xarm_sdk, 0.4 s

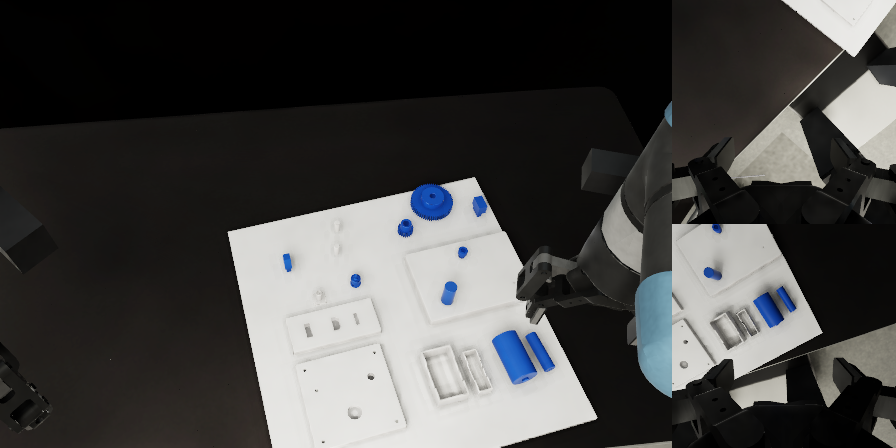R 407 -252 209, 1 0 -100, -25 -97 -1, 85. L 331 242 300, -2 -1 -100, -67 -75 2, 85. Camera 153 -10 755, 57 -1 -82, -2 -100 0
right.set_servo_cartesian([407.3, -252.0, 209.0, -179.7, -0.7, -14.5])
right.set_gripper_position(849)
left.set_servo_cartesian([331.5, 241.6, 299.7, 178.8, 0.7, -41.8])
left.set_gripper_position(849)

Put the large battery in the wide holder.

right.set_servo_cartesian([447.8, -240.2, 92.2, -179.9, -0.2, 12.6])
left.set_servo_cartesian([331.4, 241.6, 299.6, 178.8, 0.7, -41.8])
